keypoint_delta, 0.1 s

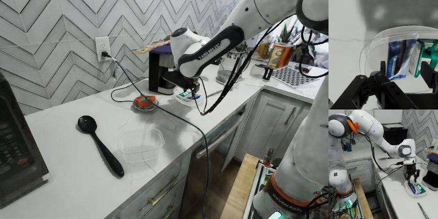R 162 410 823, 28 91 30, -68 -3 73, 56. Camera 477, 3 54 84, 100 -6 0

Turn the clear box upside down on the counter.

R502463429465523432435514488
